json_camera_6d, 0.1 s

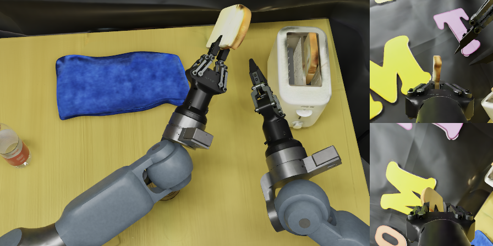R 140 -112 950, -24 -89 38, 40 27 87, 36. L 85 -181 992, 39 -91 10, 82 40 41, 11. Camera 1195, 0 -37 -93
{"right": {"position": [0.140, -0.112, 0.950], "rotation": [0.884, -0.360, -0.297, 0.403, 0.269, 0.875], "gripper": 0.036}, "left": {"position": [0.085, -0.181, 0.992], "rotation": [0.418, 0.080, -0.905, 0.818, 0.399, 0.414], "gripper": 0.011}}

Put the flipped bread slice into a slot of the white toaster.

{"right": {"position": [0.140, -0.111, 0.951], "rotation": [0.885, -0.360, -0.297, 0.403, 0.271, 0.874], "gripper": 0.036}, "left": {"position": [0.083, -0.180, 0.994], "rotation": [0.069, -0.081, -0.994, 0.920, 0.391, 0.032], "gripper": 0.009}}
